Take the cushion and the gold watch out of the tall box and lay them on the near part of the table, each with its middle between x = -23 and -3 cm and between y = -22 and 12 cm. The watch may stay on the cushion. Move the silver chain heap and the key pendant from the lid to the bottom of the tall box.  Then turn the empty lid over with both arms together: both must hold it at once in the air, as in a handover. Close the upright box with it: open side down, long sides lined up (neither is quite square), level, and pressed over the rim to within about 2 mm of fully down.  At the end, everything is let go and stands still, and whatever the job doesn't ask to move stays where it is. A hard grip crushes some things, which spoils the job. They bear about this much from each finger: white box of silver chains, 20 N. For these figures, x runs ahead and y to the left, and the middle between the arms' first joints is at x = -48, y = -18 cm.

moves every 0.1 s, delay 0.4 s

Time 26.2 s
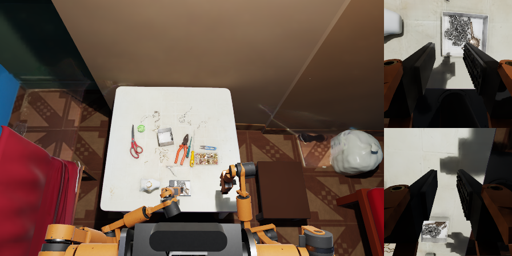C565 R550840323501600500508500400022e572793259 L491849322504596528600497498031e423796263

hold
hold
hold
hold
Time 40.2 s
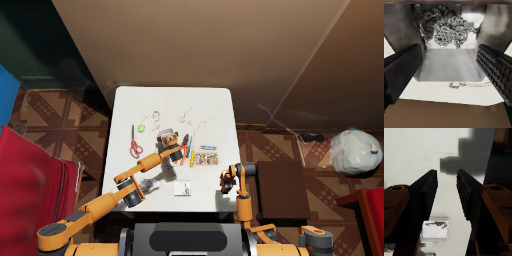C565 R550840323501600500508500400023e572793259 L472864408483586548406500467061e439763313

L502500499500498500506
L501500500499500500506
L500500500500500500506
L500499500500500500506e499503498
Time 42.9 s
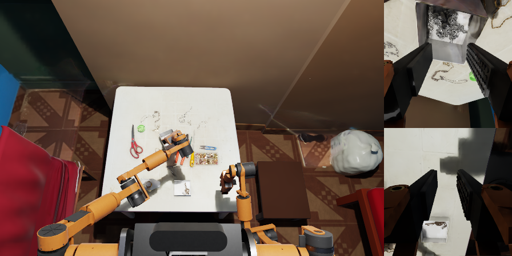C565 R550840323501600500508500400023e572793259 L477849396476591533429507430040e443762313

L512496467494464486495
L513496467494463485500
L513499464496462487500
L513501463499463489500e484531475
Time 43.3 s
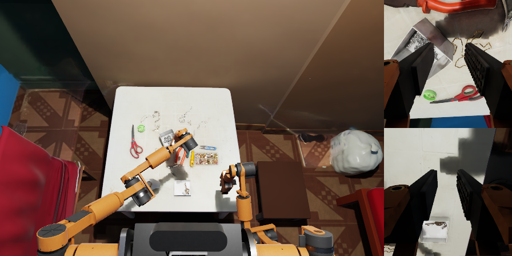C565 R550840323501600500508500400023e572793259 L483847382483598513482510402034e446762311

L515504459503462492500e484535466
L512506457505462495500
L515506456506462495495
L515506456506461496495e505526449
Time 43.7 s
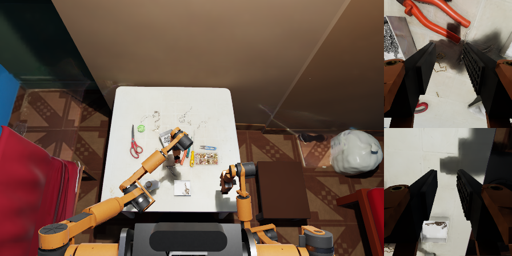C565 R550840323501600500508500400023e572793259 L488846369498600503534503406031e445769304

L516506455506460496495e504520453
L515506457507461496500
L514507457507463496500
L515506458506464497500e509507461
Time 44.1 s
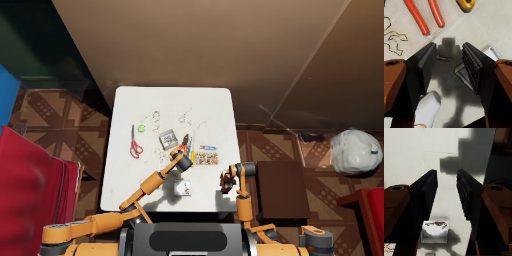C565 R550840323501600500508500400023e572793259 L495848349503599513586504450026e444784282

L511512469504474498500e502505478
L506517481503485499500
L502516490501492499500
L501512497
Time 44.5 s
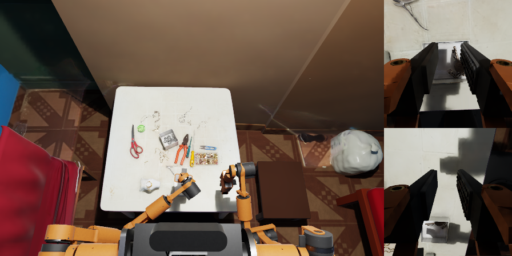C565 R550840323501600500508500400023e572793259 L501850332497597523600501508026e448789264

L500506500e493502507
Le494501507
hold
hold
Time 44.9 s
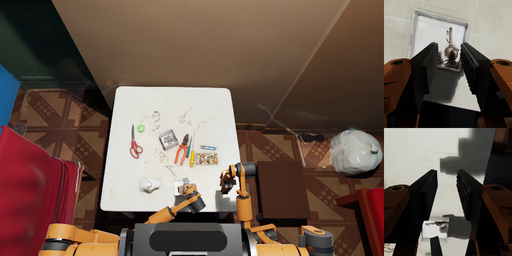C565 R550840323501600500508500400023e572793259 L503856327495597525598499521026e449790258

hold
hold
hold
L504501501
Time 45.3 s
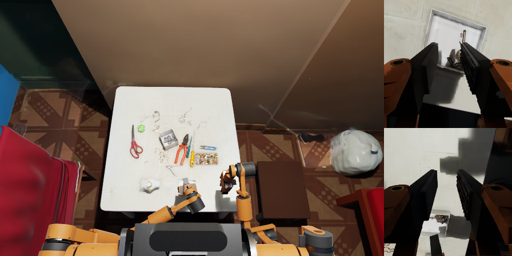C565 R550840323501600500508500400023e572793259 L503856327495597525598499522026e447791260

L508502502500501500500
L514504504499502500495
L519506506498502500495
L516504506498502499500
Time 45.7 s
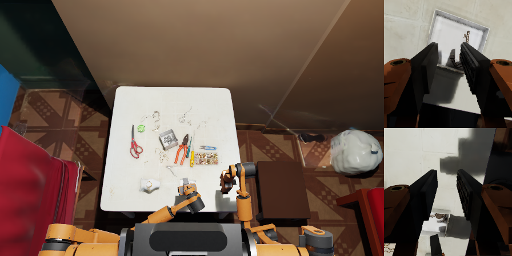C565 R550840323501600500508500400023e572793259 L503856327495597525598499522026e448790260

L510502504
L505502501
hold
hold
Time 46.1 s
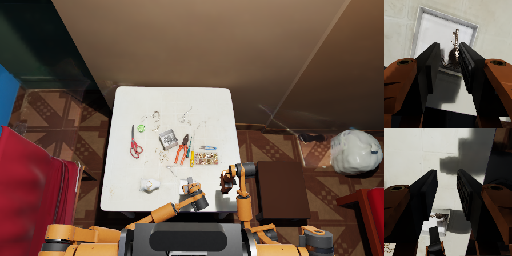C565 R550840323501600500508500400023e572793259 L509858329496597523598499519021e449788266

hold
L500503503496501500500
L500506504493502499500
L499511510489502498500
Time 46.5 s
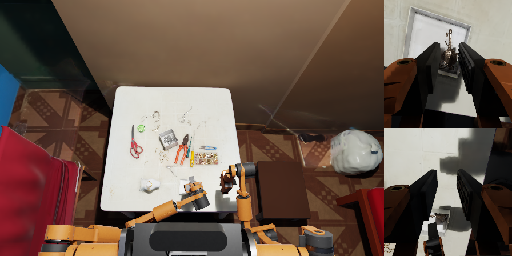C565 R550840323501600500508500400023e572793259 L510859329496597523598499519021e449787270

L499517511485503498500
L499518511489502498500
L499518508493501499500
L500517503497501500500
L500513503
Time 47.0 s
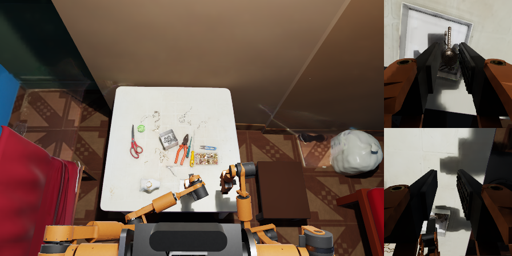C565 R550840323501600500508500400023e572793259 L510864332499600506599500515021e449784279

L500509500
L500505500
L500502500
hold
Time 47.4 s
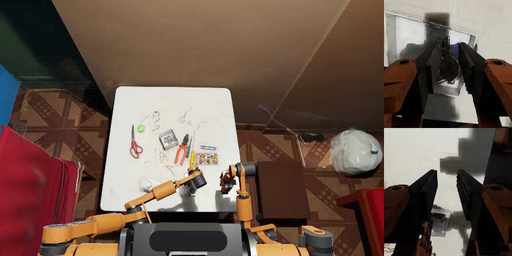C565 R550840323501600500508500400023e572793259 L510871334500600501599500513021e449780288

L500500500500500499485
L500500500500500499485
L500501500500500500491
hold
